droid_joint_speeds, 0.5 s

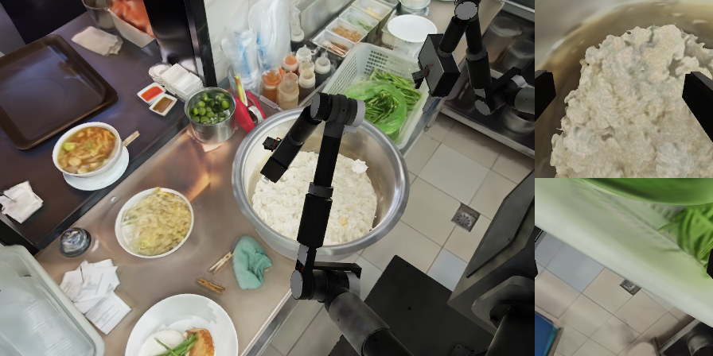R joints 138 -64 -92 -106 42 149 -23, 396 -414 165, 3 2 -100, 67 -74 1, 82. L joints -135 -110 137 -90 -7 123 -61, 562 80 212, 32 3 -95, 14 -99 2, 60. Camera 228 522 1043, 33 -41 -85, -78 -62 0

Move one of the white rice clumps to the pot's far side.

[0.00, 0.00, 0.00, 0.00, 0.00, 0.00, 0.00, 0.00, 0.13, 0.23, 0.29, 0.08, -0.10, -0.39, -0.27, 0.26]
